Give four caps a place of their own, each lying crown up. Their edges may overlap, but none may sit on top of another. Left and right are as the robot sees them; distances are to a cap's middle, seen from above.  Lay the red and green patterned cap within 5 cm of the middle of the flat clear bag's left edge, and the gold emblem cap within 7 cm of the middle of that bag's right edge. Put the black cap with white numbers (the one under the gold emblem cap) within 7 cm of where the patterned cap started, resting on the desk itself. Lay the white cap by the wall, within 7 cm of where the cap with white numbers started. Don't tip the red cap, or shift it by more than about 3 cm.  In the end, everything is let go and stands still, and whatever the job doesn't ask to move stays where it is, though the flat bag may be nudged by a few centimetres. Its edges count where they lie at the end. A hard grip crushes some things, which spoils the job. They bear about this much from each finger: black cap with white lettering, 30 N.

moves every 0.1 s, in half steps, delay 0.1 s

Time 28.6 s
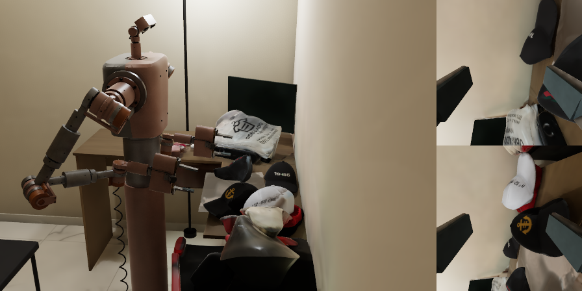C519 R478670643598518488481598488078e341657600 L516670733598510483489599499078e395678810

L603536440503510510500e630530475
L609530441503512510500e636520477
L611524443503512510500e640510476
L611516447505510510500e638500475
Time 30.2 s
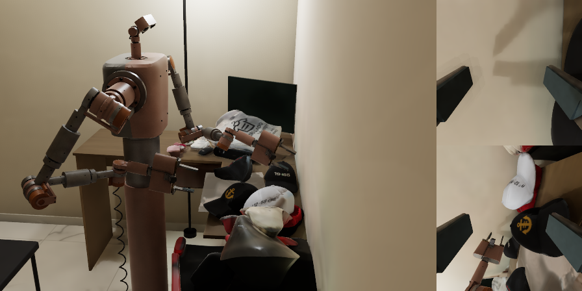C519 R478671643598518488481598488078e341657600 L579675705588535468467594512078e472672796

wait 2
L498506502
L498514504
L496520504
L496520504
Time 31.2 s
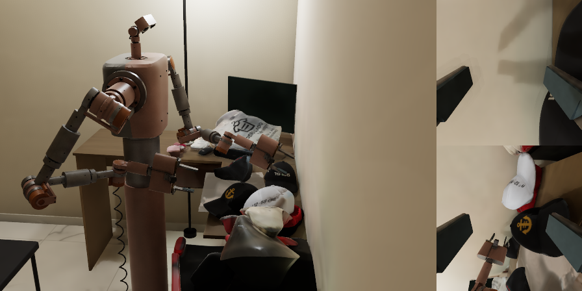C519 R478671643598518488481598488078e341657600 L577680706588535468467594512078e469673798

L499518512
L500518516
L502514520
L502510522
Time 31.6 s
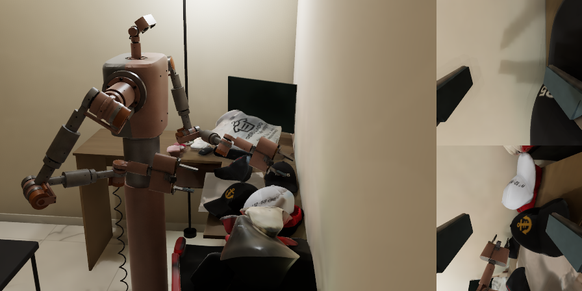C519 R478671643598518488481598488078e341657600 L577684708588535468467594512078e468674800

L502504524
L502504524
L502502524
L500502524
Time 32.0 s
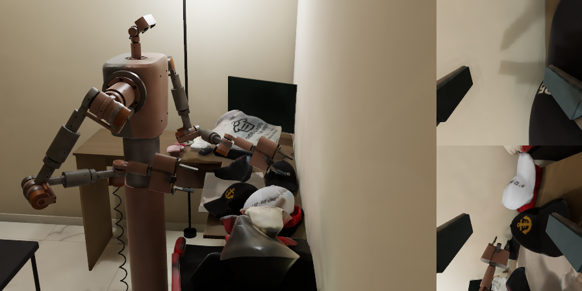C519 R478671643598518488481598488078e341657600 L577684712588535467468594512078e467675804

L502502524
L502502524
L502502524e487506513
L502502526e485506511
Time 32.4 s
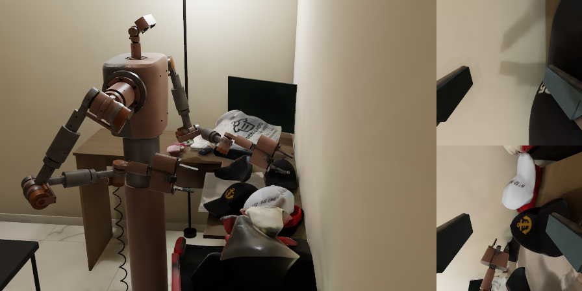C519 R478671643598518488481598488078e341657600 L578684717588534467468594512078e466675808

L502502526
L500502524
L500502524
L502502526
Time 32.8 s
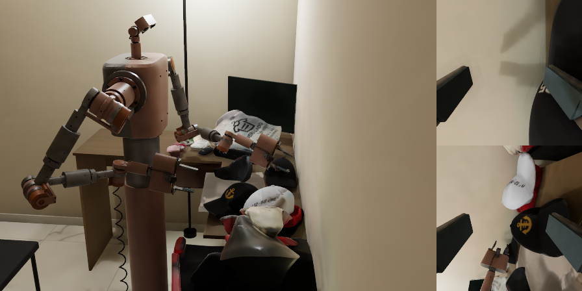C519 R478671643598518488481598488078e341657600 L578684722588534467468594512078e465675812

L502502526
L502502524
L502502524
L502502524
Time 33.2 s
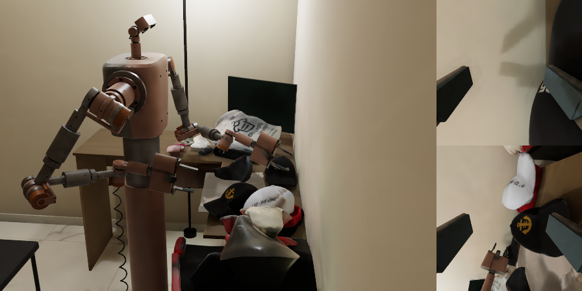C519 R478671643598518488481598488078e341657600 L579684726588534467468594512078e464675815

L502502526
L501502526
L502502526
L502502524
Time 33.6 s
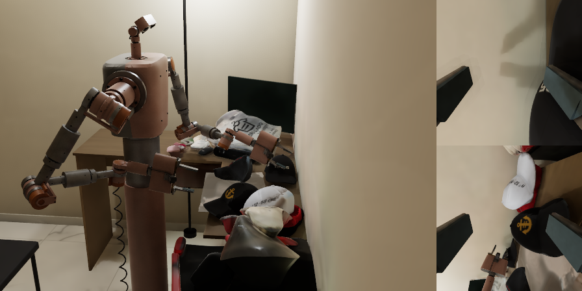C519 R478671643598518488481598488078e341657600 L579684732588534467468594512078e464674820

L502502524
L500504524
L502502526
L502504526
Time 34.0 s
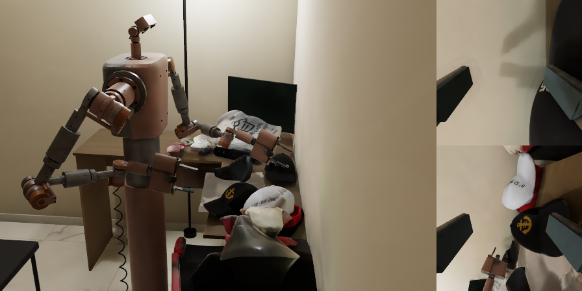C519 R478671643598518488481598488078e341657600 L580684736588534467468594512078e463673824

L502502526
L500502524
L500502524
L502504526
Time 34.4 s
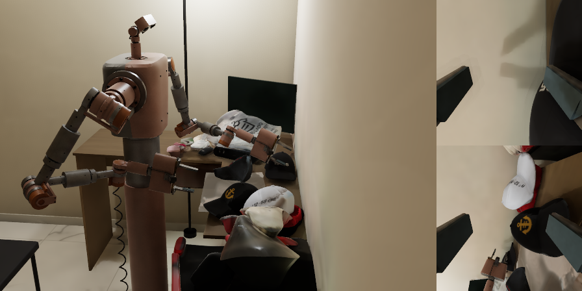C519 R478671643598518488481598488078e341657600 L580684741588534467468594512078e463673828

L502504526
L502502524
L502502526
L502504526
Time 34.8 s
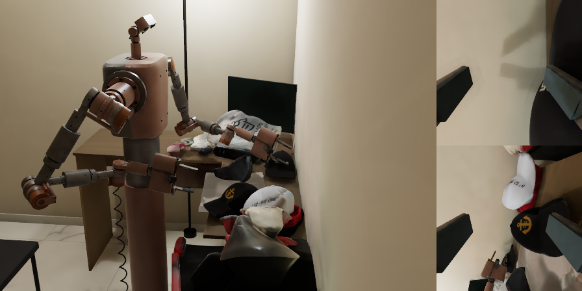C519 R478671643598518488481598488078e341657600 L581684746588534467468594512078e462671833

L500504524
L500502524
L502502526
L502504526
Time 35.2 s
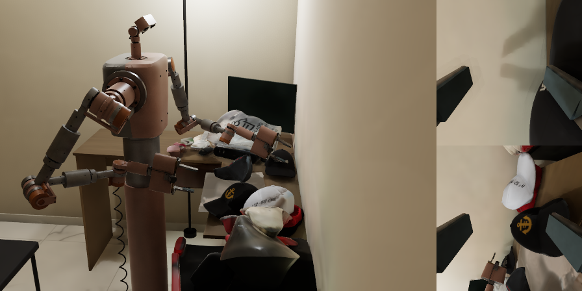C519 R478671643598518488481598488078e341657600 L581684751588534467468594512078e461670837

L502504526
L502502524
L502502524
L500500520
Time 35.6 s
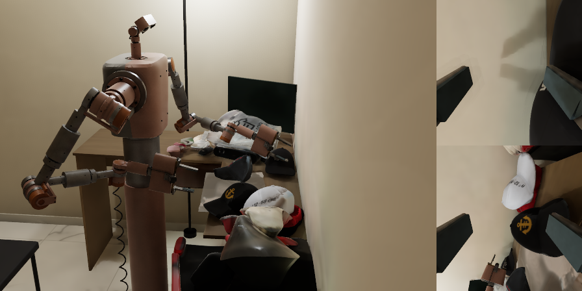C519 R478671643598518488481598488078e341657600 L581684755588534467468594512078e461669840

L498478502
L496456484
L487442487497496492500
L477434494494492484500
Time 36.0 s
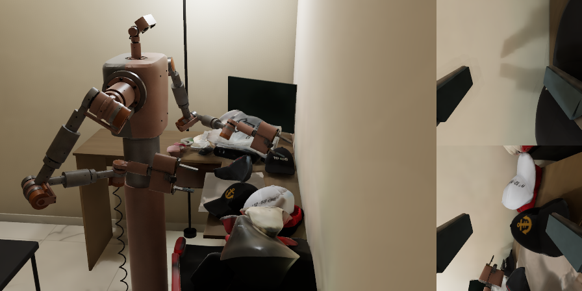C519 R478671643598518488481598488078e341657600 L581679757589534469468594512078e461668842

L472438503494488482500
L471440507492488483500
L468436527494484482500
L466430545496480480500
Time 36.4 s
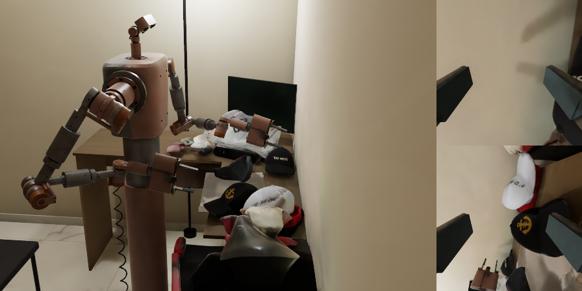C519 R478671643598518488481598488078e341657600 L575666757594522475479598506078e454673837

L463428552496480478500
L463428554496480478500
L479460532497488490500
L493490509
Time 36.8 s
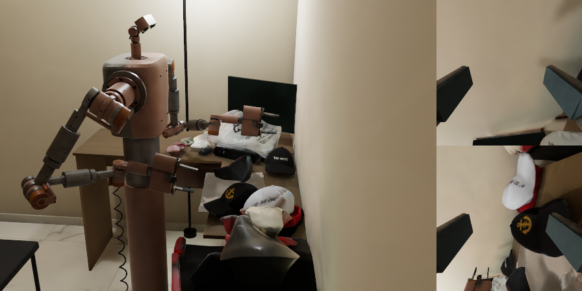C519 R478671643598518488481598488078e341657600 L568652767599507488493600502078e444677833

hold
hold
hold
R506506495e506504497
R523520488500502502500e516516500
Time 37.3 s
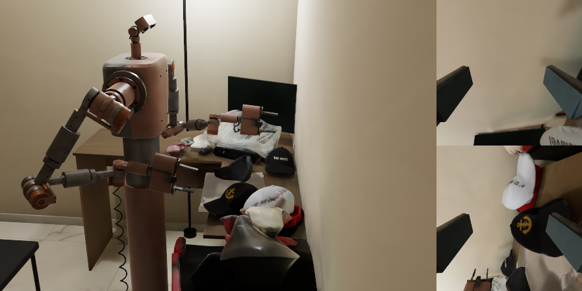C519 R478671643598518489481598488078e342657600 L568651768599507489493600501078e443677833

R544534478503504506500e533530505
R565546464505504508500e547542508
R580550458507506507500e557546509
R592548453507506507500e567550512
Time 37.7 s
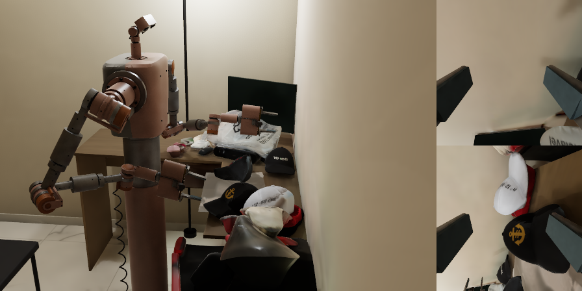C519 R488679638597523487476597491078e349663601 L568651768599507489493600501078e443677833

R598542452511506505500e575550511
R596534455513506505500e575544509
R592522459512504503500e573540511
R579512466514502501500e561530508
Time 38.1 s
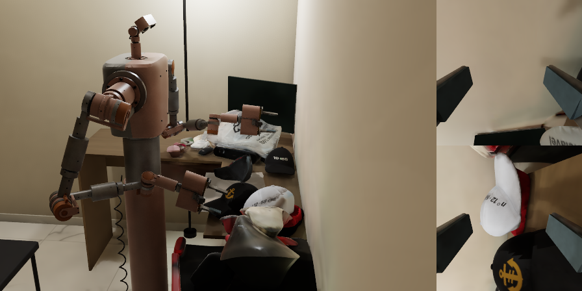C519 R505687630595528485471596497078e361672603 L568651768599507489493600501078e443677833

R560506474510502501500e549522505
R539502484506502499500e532514503
R516498494e512506501
hold
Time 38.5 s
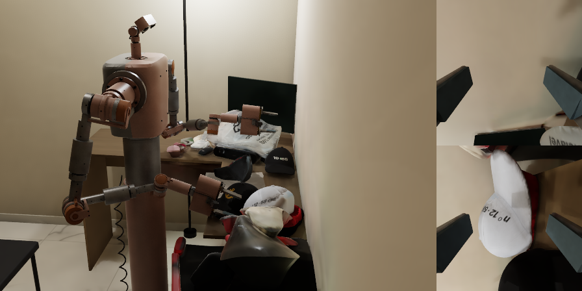C519 R518689625595529486471596504078e372677604 L568651768599507489493600501078e443677833

hold
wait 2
R508504499
R516508498
R520508496500502498500
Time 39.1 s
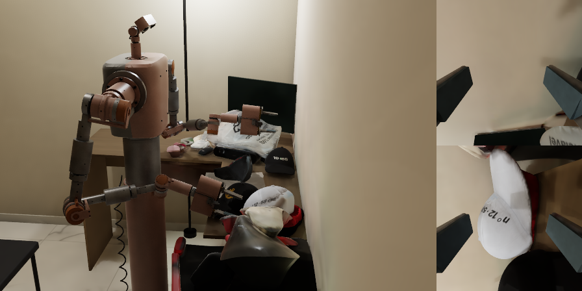C519 R519689625595529486471596504078e372677604 L568651768599507489493600501078e443677833

R520508496
R520508498
R520506496500502498500
R520504496
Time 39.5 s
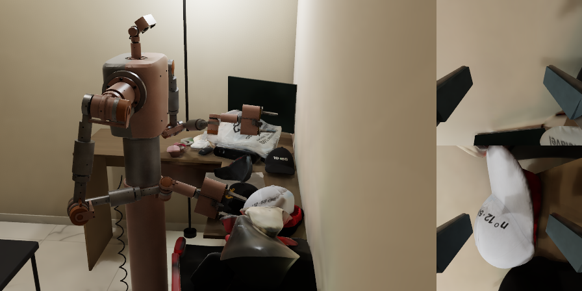C519 R523691624595528485472596505078e376678605 L568651768599507489493600501078e443677833

R522504496
R524500496500500498500
R524500498
R522498498
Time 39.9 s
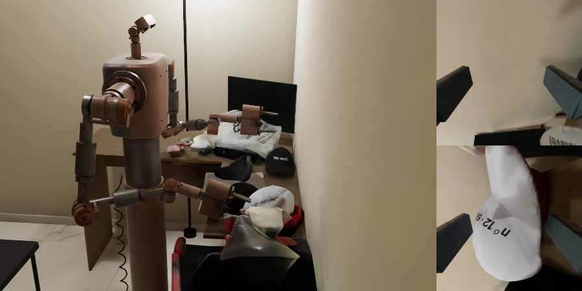C519 R528692623595527485473596505078e380680606 L568651768599507489493600501078e443677833

R520496496500500498500
R516486496499500492460
R512478497497500488460
R510474497497500488460
